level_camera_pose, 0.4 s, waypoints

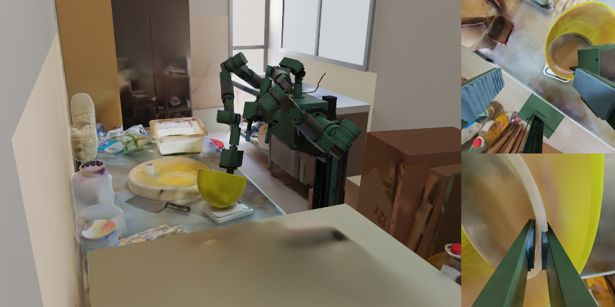R -9 736 1633, -13 94 -31, 37 34 86, 6. L 109 518 1592, -16 90 -40, -80 11 58, 86. Camera 843, 0 34 94, 100 0 0
R498684658487594469537534586006 L527630648484590460420511558086

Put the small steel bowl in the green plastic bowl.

R498684658487594469537534586019
